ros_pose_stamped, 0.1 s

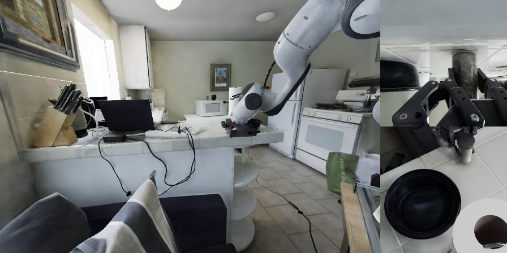R 650 -123 36, 62 -59 -51, 69 72 1, 37. Camera 228 683 251, 66 -71 -22, -74 -67 -4
pose: {position: {x: 0.6504, y: -0.1230, z: 0.0360}, orientation: {x: 0.326, y: 0.806, z: -0.182, w: 0.459}}
gripper: {position: 0.0371}

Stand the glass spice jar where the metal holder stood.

pose: {position: {x: 0.6488, y: -0.1231, z: 0.0363}, orientation: {x: 0.325, y: 0.809, z: -0.183, w: 0.454}}
gripper: {position: 0.0781}
